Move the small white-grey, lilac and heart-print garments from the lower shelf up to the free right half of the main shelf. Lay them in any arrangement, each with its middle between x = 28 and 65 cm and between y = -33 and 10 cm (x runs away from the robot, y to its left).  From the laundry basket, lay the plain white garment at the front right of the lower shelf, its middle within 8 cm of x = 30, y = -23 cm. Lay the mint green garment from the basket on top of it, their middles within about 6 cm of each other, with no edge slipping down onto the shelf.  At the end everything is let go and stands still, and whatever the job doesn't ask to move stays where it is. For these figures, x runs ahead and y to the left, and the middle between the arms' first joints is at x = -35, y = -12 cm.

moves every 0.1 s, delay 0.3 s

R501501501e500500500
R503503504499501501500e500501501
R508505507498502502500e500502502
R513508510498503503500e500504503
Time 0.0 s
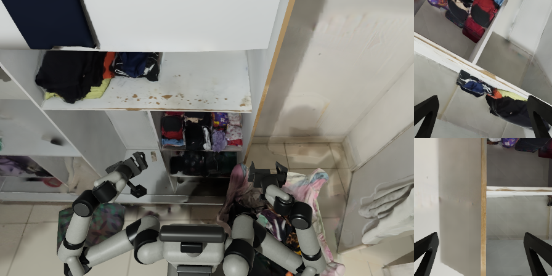C558 R555713356502539592400501502089e590750267 L431709357505560580414543473089e388743272

R517510513498504504500e500506503
R519513516497505505500e500507504
R520516518496505505500e500507506
R522519519496506505500e500508507
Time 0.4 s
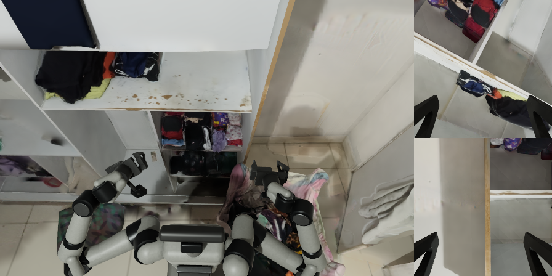C558 R558716359503541591400499504089e590751268 L431709357505560580414543473089e388743272

R523522521495507505500e499509507
R522527522494506505500e499510508
R519531523494506505500e499511509
R517534522494506505500e497512510
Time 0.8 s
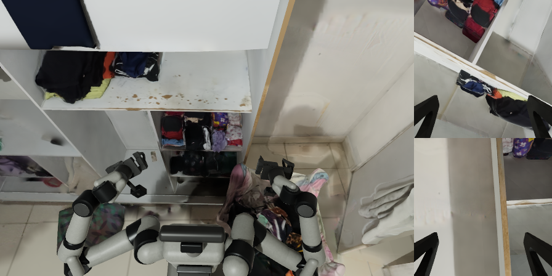C558 R566723366507548588401493511089e590753271 L431709357505560580414543473089e388743272

R513537522493505505500e497513511
R509540522492504504500e497512512
R504542522492503504500e496513513
R499543521493502503500e495513513
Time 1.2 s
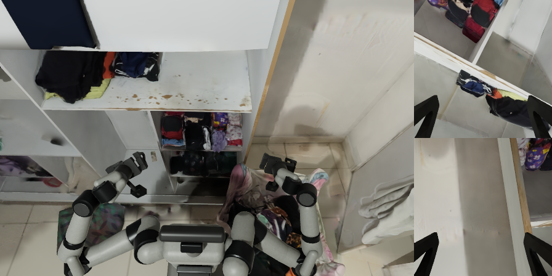C558 R573735374509556583402489519089e590757274 L431709357505560580414543473089e388743272

R493543520493501503500e494514514
R486543519492500502500e493513515
R480542517492499501500e493513516
R476540515494498501500e492512515
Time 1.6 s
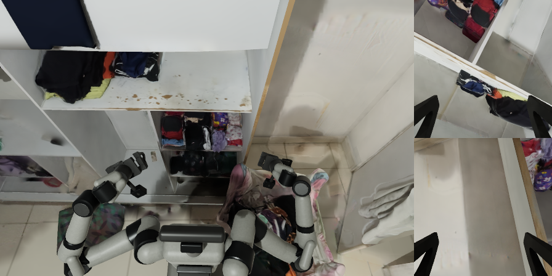C558 R575754383510566574404487524089e589762279 L431709357505560580414543473089e388743272

R470538513494497501500e491512514
R465536511494496500500e490511515
R462531510495495499500e490510516
R461527507497494499500e489510515
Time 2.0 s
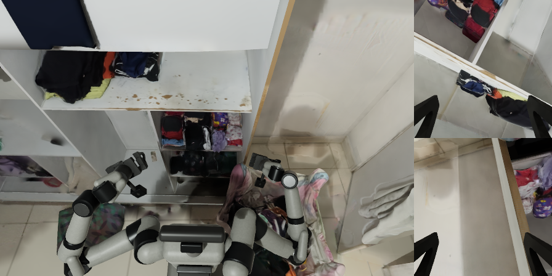C558 R567775390507576565403489523089e586767286 L431709357505560580414543473089e388743272

R459524505497493498500e489509514
R457521503498493498500e489508514
R458517502499493498500e489507513
R460513500499493498500e490506512
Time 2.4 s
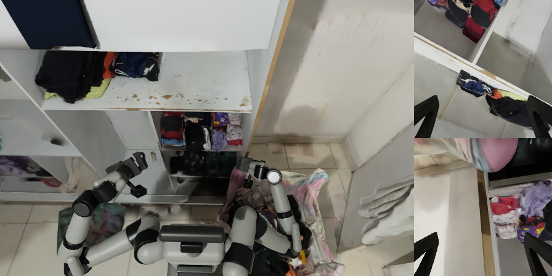C558 R552789392503581558401493515089e582771291 L431709357505560580414543473089e388743272

R461510498499493499500e490505512
R464508498500494499500e491504510
R468507497501495498500e491504509
R470505497501495498500e492503508
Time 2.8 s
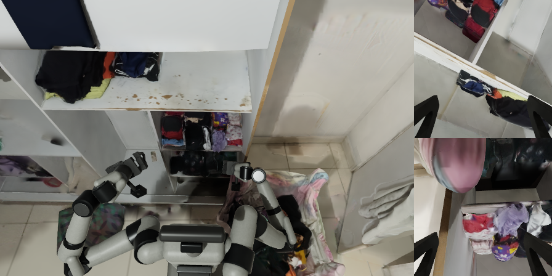C558 R535798392500584555400497504089e578773296 L431709357505560580414543473089e388743272

R475501498501495499500e493502507
R480499498501496500500e495502506
R486500498e496502503
R490500499501499499500e497501502
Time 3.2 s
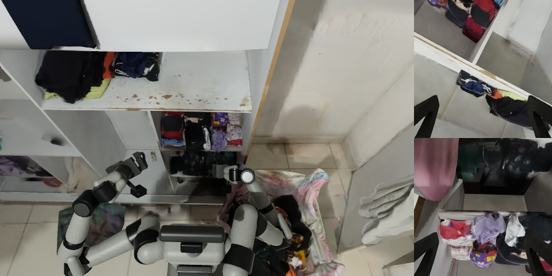C558 R523802390497584554400500496089e575775299 L431709357505560580414543473089e388743272

R494498501e498501501
R497497502
R498498501
R498499500
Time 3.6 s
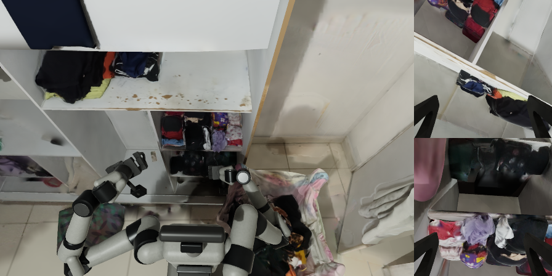C558 R519803389497584554400501493089e574775300 L431709357505560580414543473089e388743272

R498499500
R498499500
R498499500
hold
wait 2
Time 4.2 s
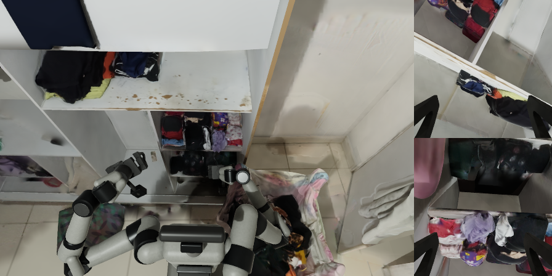C558 R518802390497583555400501493089e574775301 L431709357505560580414543473089e388743272

R499501508500501501500
R498502516500502501500
R497504537501505500500
R495505553502508501500
R492503563502509502500
R491502564503509502500
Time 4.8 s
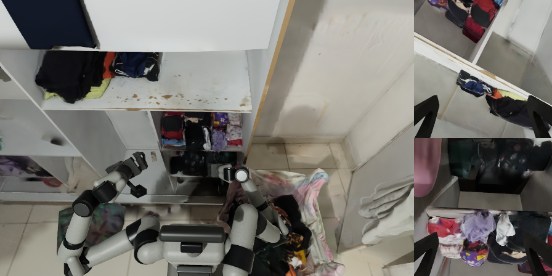C558 R518803394499583556400502495089e571775304 L431709357505560580414543473089e388743272

R491500552503506502500
R492499539502504502500
R494500525501503501500
R497500518
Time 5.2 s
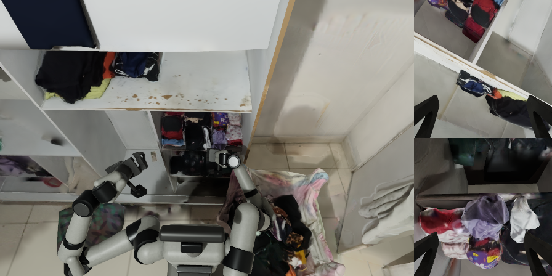C558 R518806415506582557400502508089e561775317 L431709357505560580414543473089e388743272

R496501508
R499500504
hold
hold
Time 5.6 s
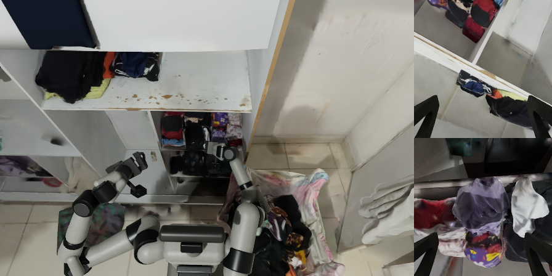C558 R516806426508581558401501513089e555772325 L431709357505560580414543473089e388743272

R500503507
R501505513
R503509524499501501500
R503512532
R501517528
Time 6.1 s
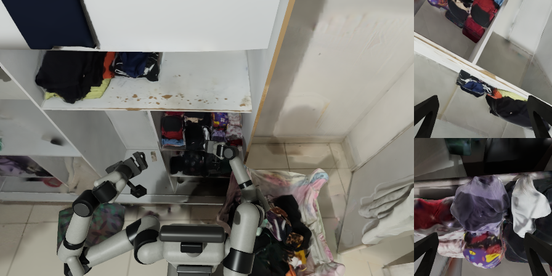C558 R516807428508581558401500513089e554771326 L431709357505560580414543473089e388743272

R499520519
R497524510
R499524505
R498519503e499489507
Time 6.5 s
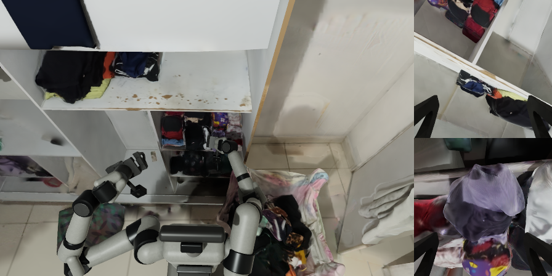C558 R518812438508581557401500514089e551766333 L431709357505560580414543473089e388743272

R498516503e501487507
R501511502
R504508502
R502504501500500500460
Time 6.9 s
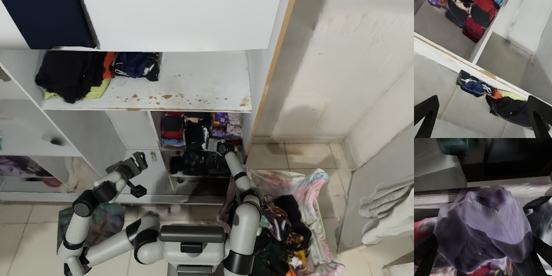C558 R516823441507581558401500513089e548763336 L431709357505560580414543473089e388743272

R501501501500500500460e502495502
R500499501500500501460e502495502
R501499501500500501460
R502500501500500500460
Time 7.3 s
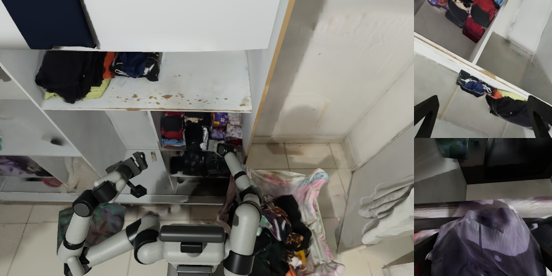C558 R517826441508582557401500514082e547761337 L431709357505560580414543473089e388743272

R502500501500501500460
R501493499
R501486498
R502473495
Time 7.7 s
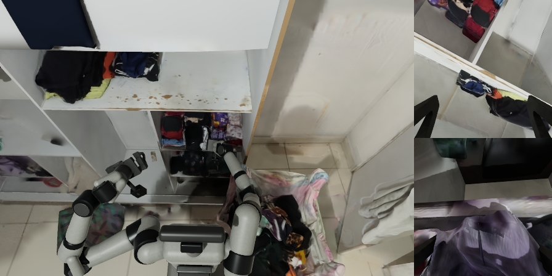C558 R516826441507582557401500513076e548760337 L431709357505560580414543473089e388743272

R503465492
R505460492
R506461492e519492497
R505467492e515491498
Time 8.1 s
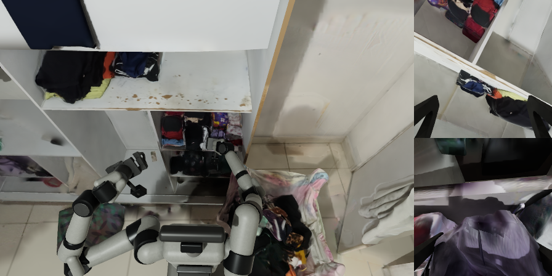C558 R515818440507581558401499513076e551760336 L431709357505560580414543473089e388743272

R505469495
R502480496
R503486498
R503494498
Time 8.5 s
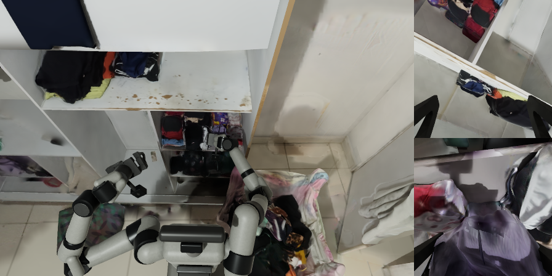C558 R516803437507582557401499514076e557758335 L431709357505560580414543473089e388743272

R502498499
R502499500
hold
hold
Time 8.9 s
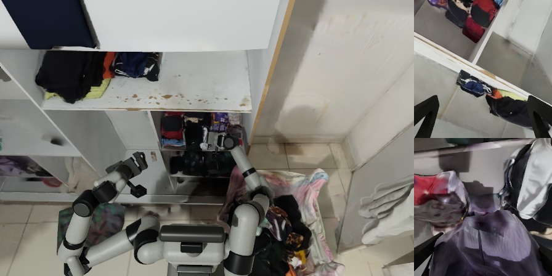C558 R516799436507582557401499514076e559757335 L431709357505560580414543473089e388743272

hold
hold
hold
hold
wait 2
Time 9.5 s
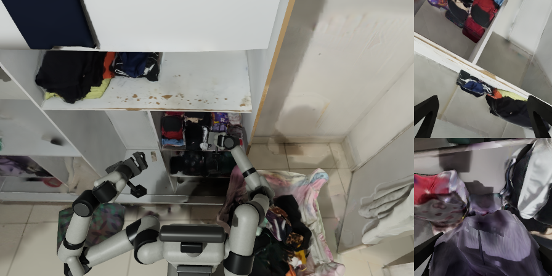C558 R517799436508582557401499514076e559756335 L431709357505560580414543473089e388743272

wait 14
R499495494
R498489488
R495478474
R496473462
R495467454
R496464452
R495460451
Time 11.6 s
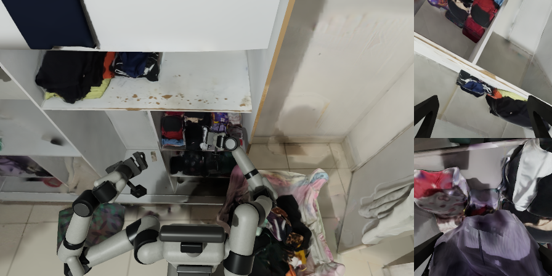C558 R515790429507581558401500513076e563757332 L431709357505560580414543473089e388743272

R495458452500500500490e531472488
R495454461502499500490e529461494
R497449471503498498490
R494442482505497499490
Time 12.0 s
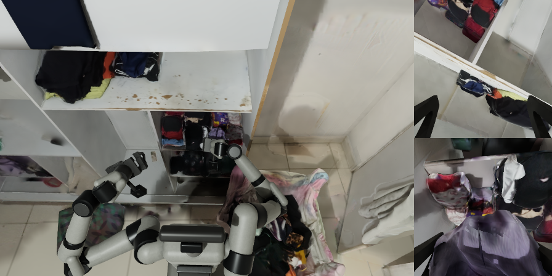C558 R512776413507581558401500513076e571756326 L431709357505560580414543473089e388743272

R491437488506496500490e510451505
R491433494507496500490e508442505
R492429497508496500490
R489431502507496500490
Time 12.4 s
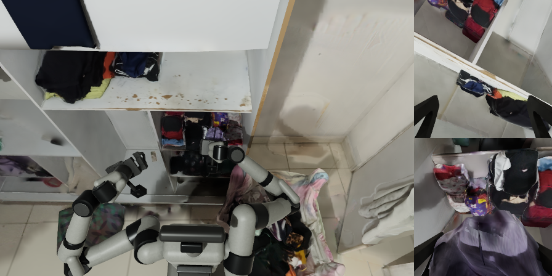C558 R508753399505579561400499508076e580740326 L431709357505560580414543473089e388743272

R490433509507497500490e491450506
R489437518506498500490e485448506
R486437522506499501490
R486449533504500501490
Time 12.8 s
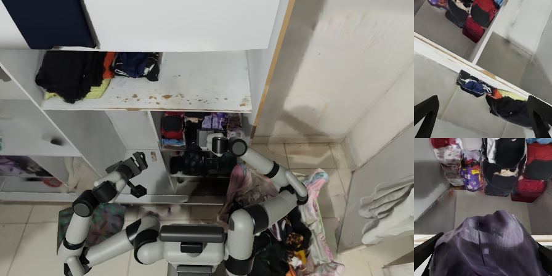C558 R505726398502573568400500503076e580720328 L431709357505560580414543473089e388743272

R483459538503498501490e467468514
R486477550e464474515
R487487556
R486499561
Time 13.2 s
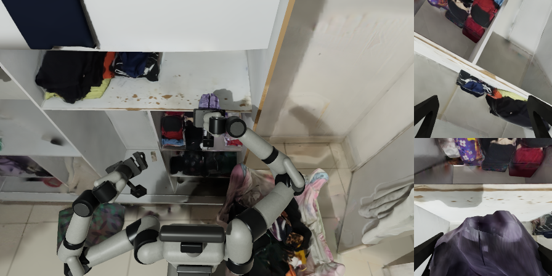C558 R502704409501568573400499502076e571704333 L431709357505560580414543473089e388743272

R483506561
R483510555e441491517
R481512549e435485510
R484521533498498500490
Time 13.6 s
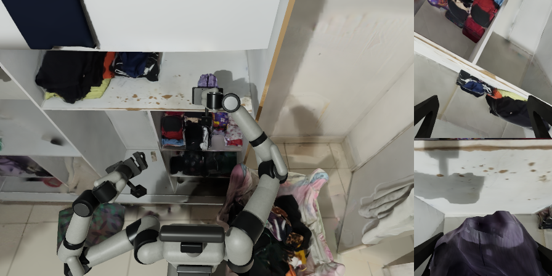C558 R501700433503567574400500503076e555698340 L431709357505560580414543473089e388743272

R485529519496498500490
R487534510495497500490
R492536506495499501490
R495534503497499501490e507522508
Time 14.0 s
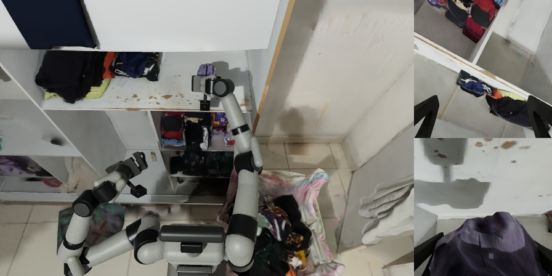C558 R498706451502568573400500504076e535695345 L431709357505560580414543473089e388743272

R499534503e513526508
R502528502
R504520502
R503510502499501501514
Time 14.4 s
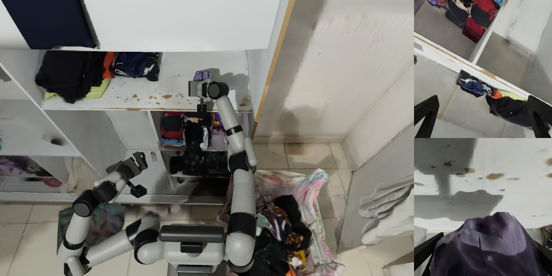C558 R494717453500571570400499500076e532699347 L431709357505560580414543473089e388743272

R500504501499500501514
R499503500500500500513
hold
R498502500
